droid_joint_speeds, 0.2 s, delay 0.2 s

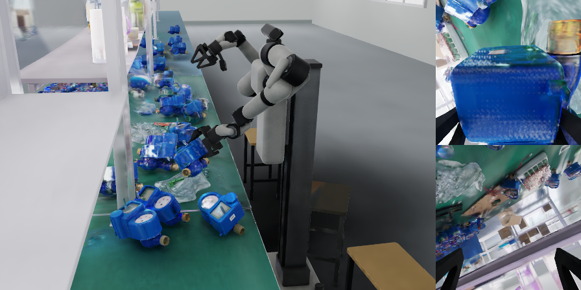R joints 47 67 127 -141 26 -39 -86, 278 -264 428, 78 0 -62, 34 84 43, 89. L joints -68 89 -108 -139 -39 20 -3, 308 155 171, 66 -36 -66, -51 43 -75, 73. Camera 403 1860 814, -10 -93 -34, -99 10 0

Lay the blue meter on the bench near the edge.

[0.00, 0.00, 0.00, 0.00, 0.00, 0.00, 0.00, 0.01, -0.01, 0.35, -0.35, -0.03, -0.27, -0.02, 0.26, 0.65]
